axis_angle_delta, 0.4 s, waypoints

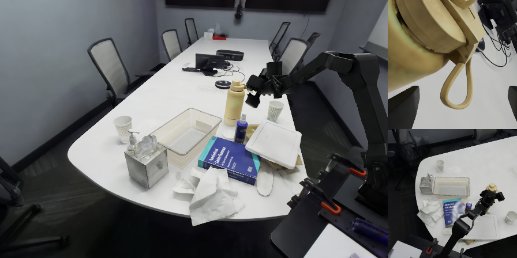R 583 -241 225, 83 -37 -42, 9 -65 76, 65. Camera 70 572 602, 63 -53 -57, -63 -77 3

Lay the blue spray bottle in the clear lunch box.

position: -1.8 0.9 1.7; rotation: 0.58 0.81 -0.05 0.6; gripper: 6.9
